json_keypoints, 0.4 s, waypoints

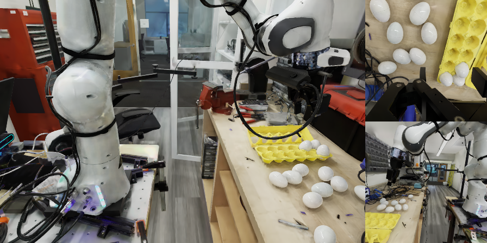R 634 94 238, 27 5 -96, -18 98 0, 64. Camera 207 -469 497, 4 89 -44, 100 -4 2
{"arm": {"points": [601.8, 87.9, 353.3, 641.3, 52.8, 237.7, 626.0, 135.0, 237.8]}}

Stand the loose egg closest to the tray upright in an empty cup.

{"arm": {"points": [596.4, 54.9, 170.5, 666.9, 34.3, 66.8, 640.0, 113.8, 66.6]}}
